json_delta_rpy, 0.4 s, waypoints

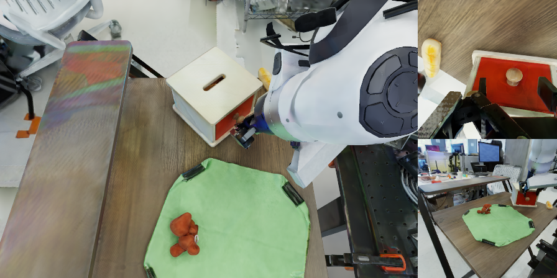R 540 -99 96, 24 -45 -86, 68 71 -18, 62. Camera 598 189 562, 4 -44 -89, -100 -8 -1

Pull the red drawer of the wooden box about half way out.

{"arm": {"position": {"x": 12.2, "y": -6.6, "z": -29.0}, "rotation": {"roll": 1.7, "pitch": -0.5, "yaw": 0.5}, "grip": 0.60}}
